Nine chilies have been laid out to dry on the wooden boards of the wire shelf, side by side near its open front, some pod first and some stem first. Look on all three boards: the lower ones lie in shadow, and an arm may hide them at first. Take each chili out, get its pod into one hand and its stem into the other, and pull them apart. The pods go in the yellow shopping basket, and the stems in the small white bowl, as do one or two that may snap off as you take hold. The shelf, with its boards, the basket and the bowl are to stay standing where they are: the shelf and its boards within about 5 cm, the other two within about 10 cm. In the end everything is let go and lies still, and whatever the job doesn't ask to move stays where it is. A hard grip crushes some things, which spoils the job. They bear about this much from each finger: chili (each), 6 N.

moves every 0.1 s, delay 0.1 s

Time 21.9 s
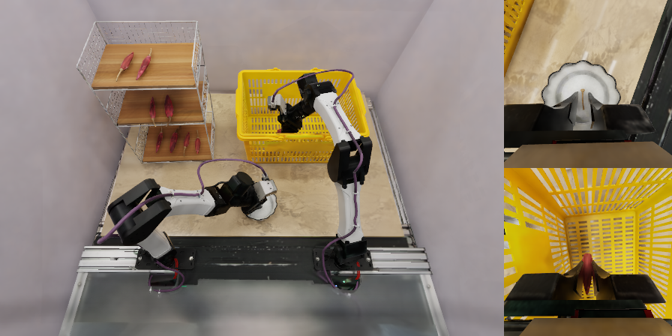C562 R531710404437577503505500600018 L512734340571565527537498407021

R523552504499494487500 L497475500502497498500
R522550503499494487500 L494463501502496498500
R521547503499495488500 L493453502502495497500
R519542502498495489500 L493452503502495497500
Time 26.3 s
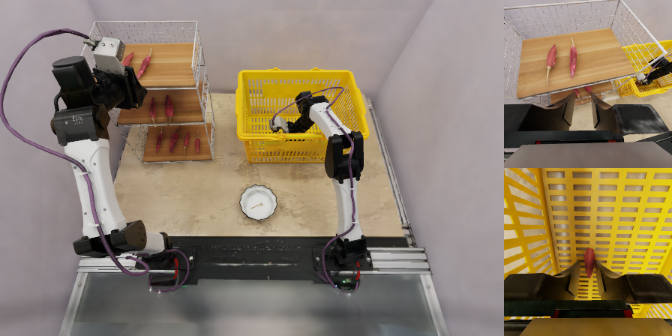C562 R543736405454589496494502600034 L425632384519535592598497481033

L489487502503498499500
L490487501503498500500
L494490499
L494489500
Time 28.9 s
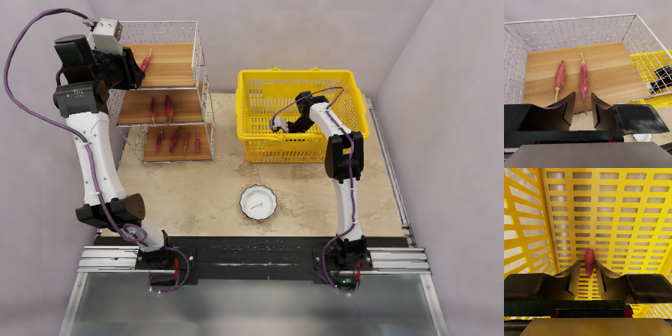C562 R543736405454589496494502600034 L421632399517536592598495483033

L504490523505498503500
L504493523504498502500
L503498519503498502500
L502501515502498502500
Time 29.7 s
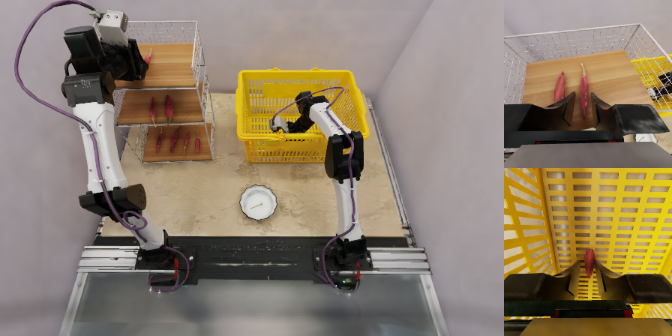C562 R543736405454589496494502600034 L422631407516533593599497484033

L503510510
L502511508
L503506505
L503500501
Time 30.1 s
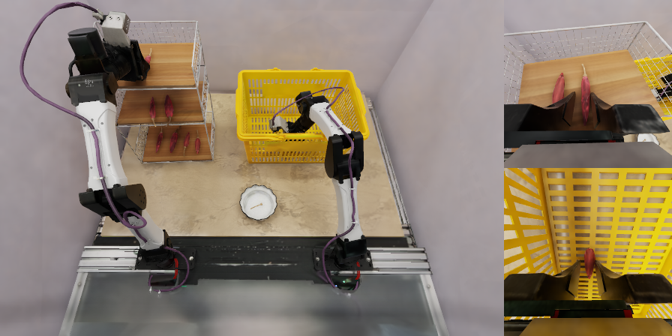C562 R543736405454589496494502600034 L422634409516533593599497484033

L504500500
L504500499
L504500499
L503500498
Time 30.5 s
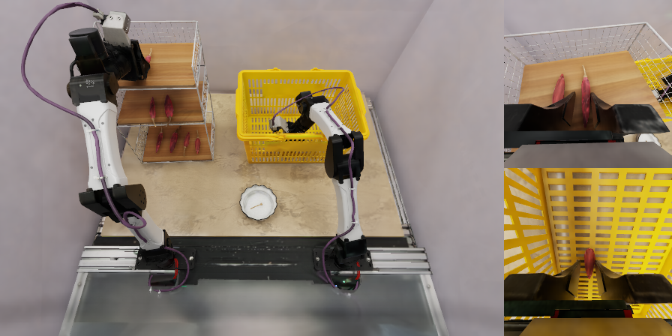C562 R543736405454589496494502600034 L422634410516532593599497484033

L502500498
hold
hold
hold
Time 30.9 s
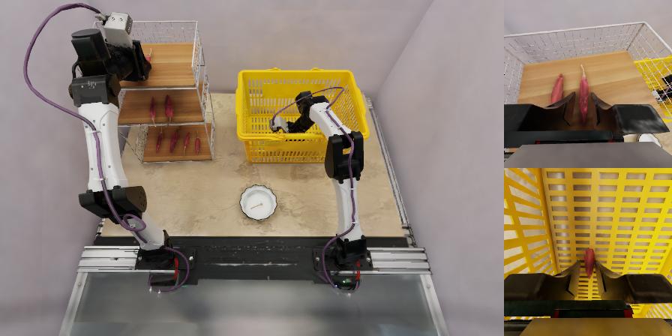C562 R543736405454589496494502600034 L423634409515532594599498485033

hold
L500500500500500500477
L500500500500500500477
L500500500500500500484
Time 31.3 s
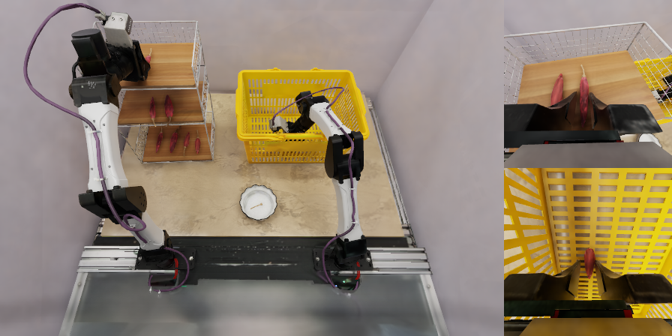C562 R543736405454589496494502600034 L423634409515532594599498485019

hold
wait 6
R498493500500501501500 L500498499
R496487499500502503500 L500497499
R493473498500503507500 L500493498
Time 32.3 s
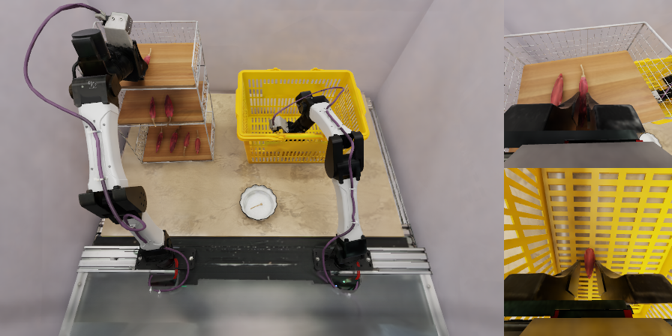C562 R543735405454589496494502600034 L423634409515532594599498485012

R489460497500504511500 L499490496
R489460496499504511500 L499488495
R488455495498505512500 L499487495
R486454494498505513500 L499491494498501500500
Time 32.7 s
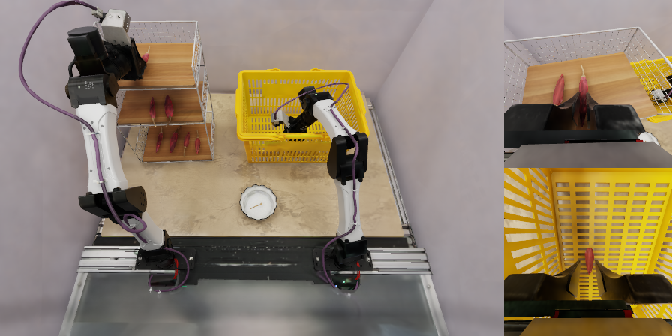C562 R541726405447585499496499600034 L423630407515530594599499485012

R486458493497505513500 L499495495
R486455492497505513500 L502497490498505500500
R485452493497505514500 L507500484498509500500
R486455493497505514500 L508500481498511500500
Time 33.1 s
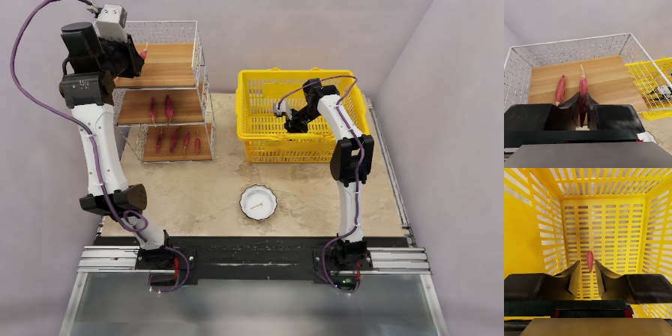C562 R537714404438578501500499600034 L424626405516530594599498484012

R486453491497504514500 L510497473500513501500
R486452490497504515500 L513494467501515502500
R487455491498503514500 L514495467501515502500
R486453489498503514500 L515495467502516502500
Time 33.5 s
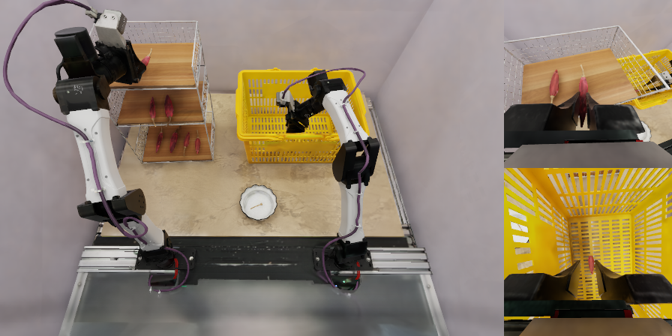C562 R534701403429570504504499600034 L426626398525531592597497475012

R486452487498503514500 L515500468501517502500
R487455488498503513500 L513505471500516502500
R487454485498502513500 L514505470500517502500
R487453482498501513500 L516505468501518501500
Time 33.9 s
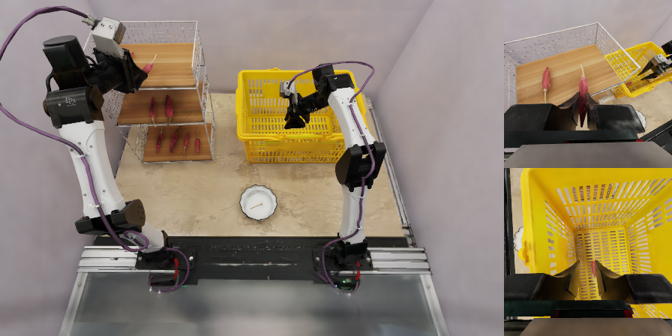C562 R532690400423563505506499600034 L430624389535529589593498464012

R488460483498500512500 L514505471501516501500
R488462480498499511500 L517506467501518501500
R488465478498498511500 L520507463501520501500
R488470473497497510500 L524513461500522500500
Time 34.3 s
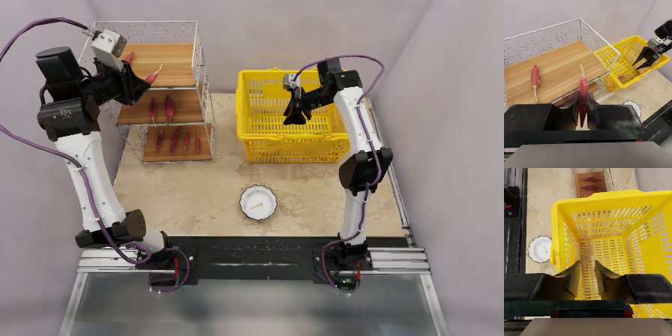C562 R529677395416554507507498600034 L434624379547528584587499451012

R487475468497496509500 L528517460500524500500
R486483464496494508500 L533521464500526499500
R485487464496493507500 L535523469499526500500
R484491465497492507500 L537526475499527500500
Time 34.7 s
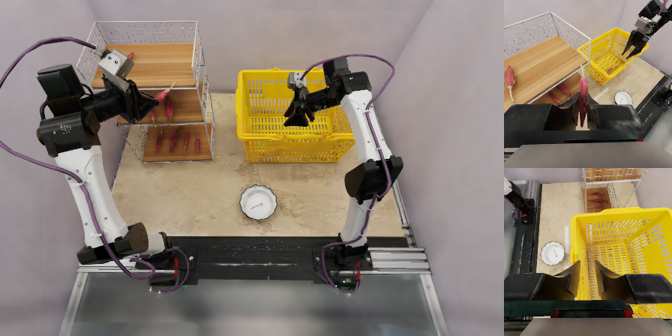C562 R528668386412548505505499600034 L442628368562528574577500436012

R483495465497491506500 L539528479498527500500
R484497464498490506500 L541530482498527499500
R484497465499490506500 L541529483498527499500
R484498464499490506500 L540527483499526499500
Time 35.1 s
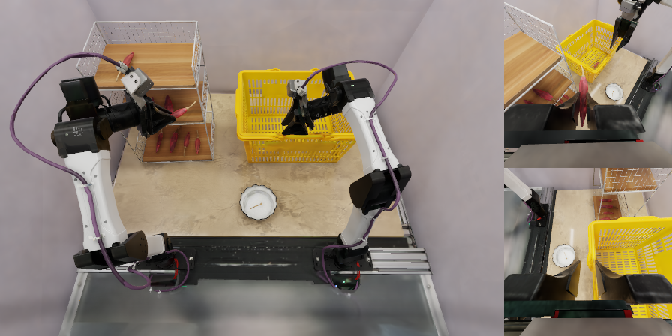C562 R525666374410544498499501600034 L452637362576530557560498420012

R484498464499490506500 L540525483500527499500
R483498465500490506500 L539526483500526499500
R482498466500491506500 L539526483501526498500
R480499467499491505500 L539527483500526498500
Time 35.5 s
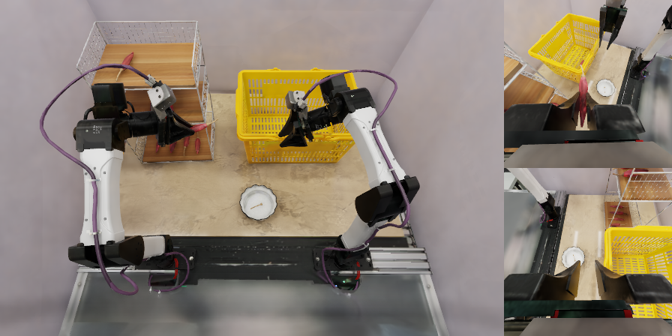C562 R522664362409541491491501600034 L464645357587532537540498408012

R479499468499491505500 L538526484500526497500
R476499475498493505500 L537522486502525497500
R475501481497495504500 L533522489501523496500
R477502489497497503500 L527520492500519496500
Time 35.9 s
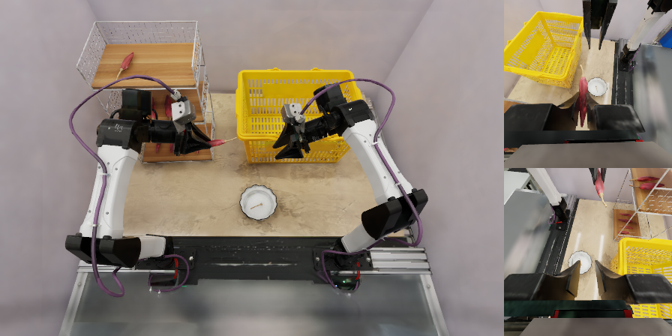C562 R518663351409538485483499599034 L475653352593533517518498402012

R480502497497498502500 L522516494500516496500
R484503502497499501500 L520512494500514496500
R487504505497499500500 L518510494499513496500
R488506504497500500500 L516509495498511496500
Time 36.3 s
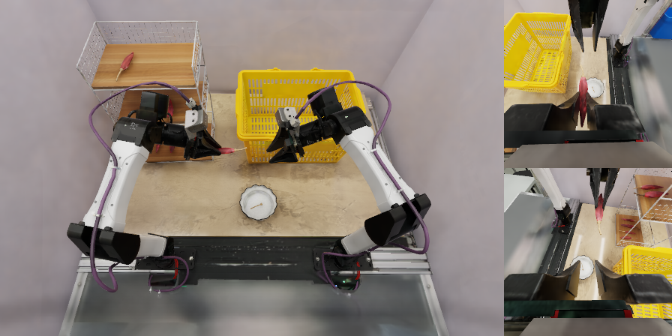C562 R514662348408536483481498598034 L481659349594533505505499400012

R489507504497500500500 L514508496498510496500
R490507504497500499500 L512507496497509496500
R492506504 L512507496497509496500
R493506504 L511507496497509496500
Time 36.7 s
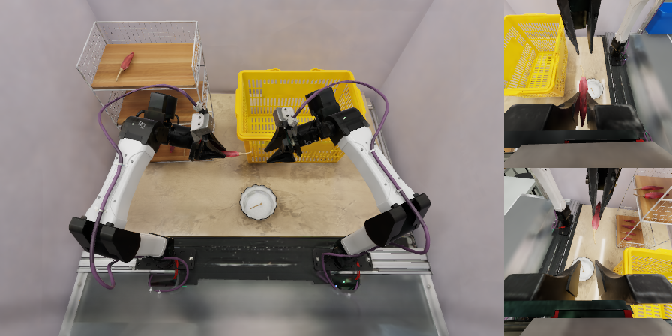C562 R512662348408535483481499598034 L484661349594533500499500400012

R494506504 L512507495497509496500
R494506504 L510506495496508496500
R494506504 L508505495496506496500
R496506505 L506503497496505496500
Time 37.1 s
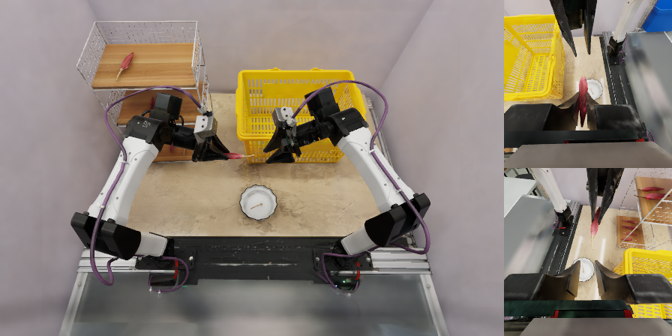C562 R512662348408535482481500598034 L486662348594533496495501400012

R497506506 L505502497496505496500
R499505505 L505500497496505496500
R500501503 L505500497496505496500
R500498501 L504500497496504496500
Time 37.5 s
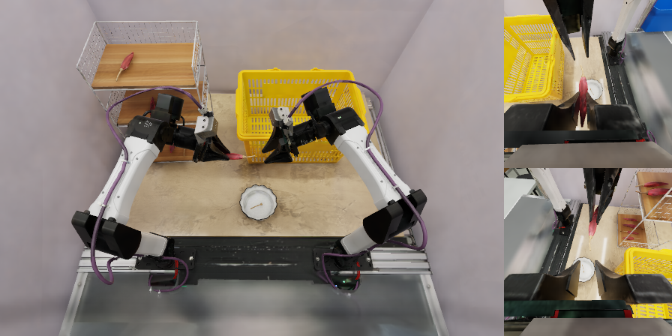C562 R511664349408536481481502598034 L487663348594532494494500400012

R500497500 L503499496497503497500
R500497500 L501497495
R500497500 L500498496
R500498500 L500499498
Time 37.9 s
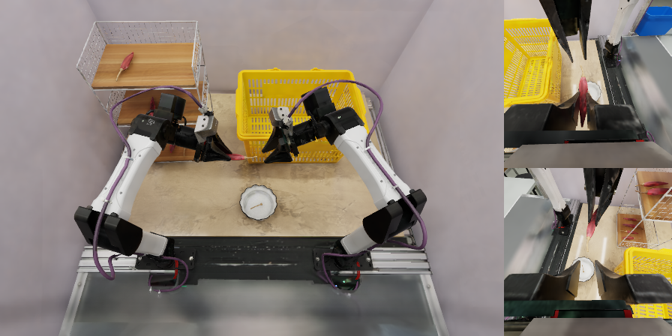C562 R511664349408536482481502598034 L488663348595529491491498400012

hold
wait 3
R497498496
R493496493
R486497492
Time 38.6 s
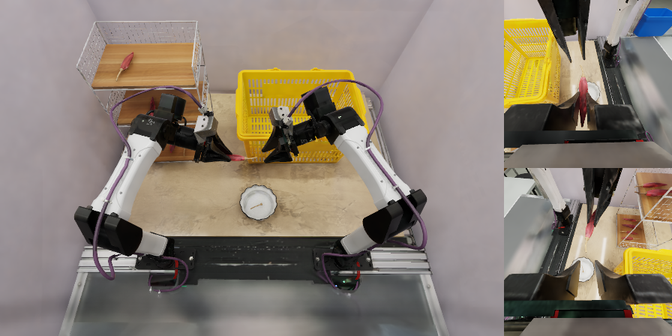C562 R511664349408536482481501598034 L488663347595529490490497401012

R483498493
R484499495
R491501497
R493502499
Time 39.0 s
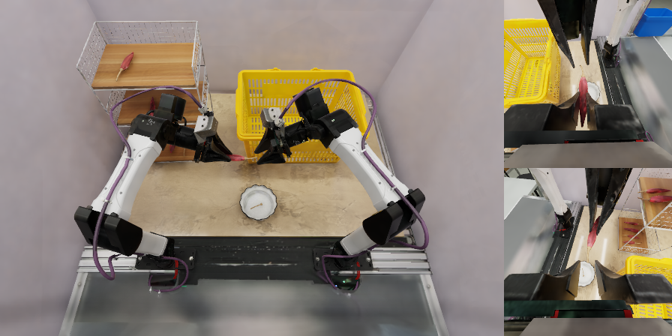C562 R505663347409536480479501598034 L488663347595529490490497401012

R494502498
R493502497
R492503496
R493504497
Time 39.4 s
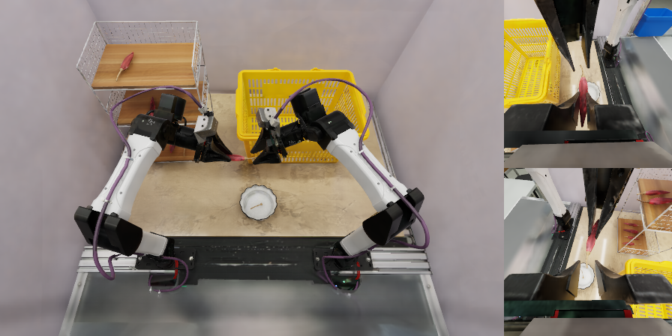C562 R502663347408535481480501598034 L488663347595529490490497401012

R493505497
R496505498
R498504499
R501504499
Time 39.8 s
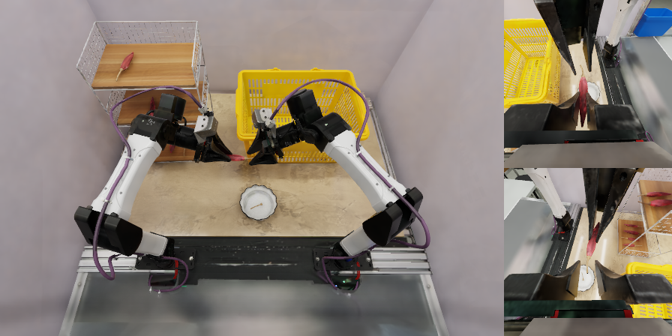C562 R500663346408535481480501598034 L488663347595529490490497401012

R501504499
R501504499
R501504498
R501503498
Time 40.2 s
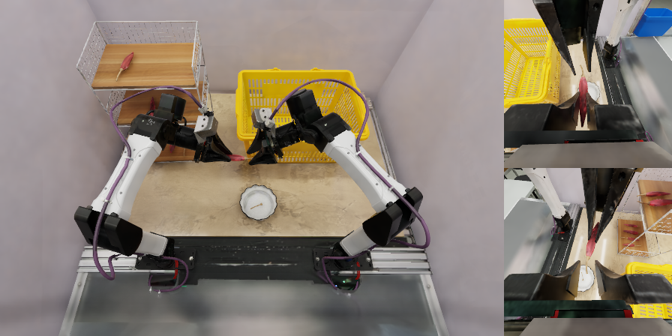C562 R500663347408536481481501598034 L488663347595529490491497401012

R501501498
R501498498
R501497499
hold
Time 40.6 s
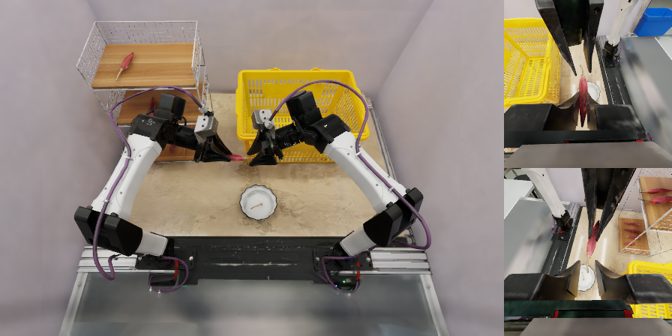C562 R500664346408536482481501598034 L488663347595529490491497400012

hold
hold
hold
R500501500500500500472
R500501500500500500472
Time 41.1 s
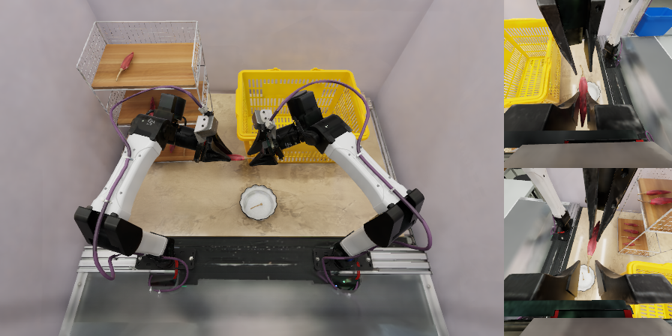C562 R500663346408536482481501598030 L488663347595529490491497400012

R500501500500500500481
hold
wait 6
R502500499 L497500500
R504500499 L495500500
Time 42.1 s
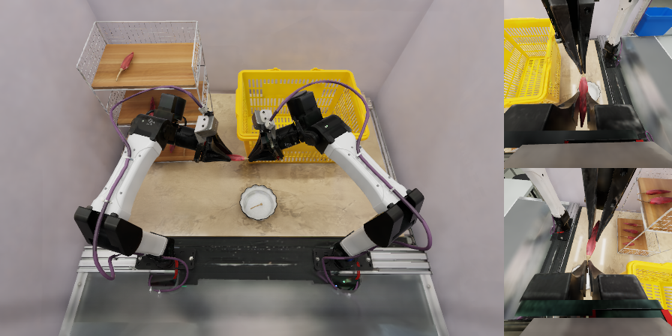C562 R500664346408536483481500598005 L488663347595529490491497400012

R507499499 L493500500
R509499499 L491501499
R511499499 L488502500
R511501499 L490503500
